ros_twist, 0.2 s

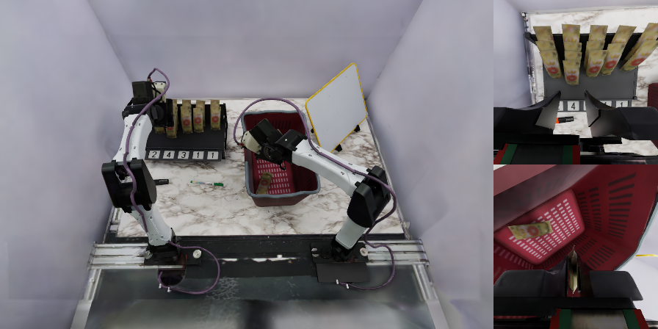R 324 -81 177, 54 6 -84, 81 -33 49, 15. L 475 351 193, 69 -2 -72, -3 -100 0, 52. Camera -170 39 957, 50 -1 -87, -1 -100 0

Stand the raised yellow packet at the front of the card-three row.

right_twist: {linear: {x: -0.004, y: 0.001, z: 0.003}, angular: {x: -0.01, y: -0.04, z: 0.03}}
right_gripper: {position: 0.011}
left_twist: {linear: {x: 0.000, y: 0.000, z: 0.000}, angular: {x: 0.00, y: 0.00, z: 0.00}}
left_gripper: {position: 0.052}
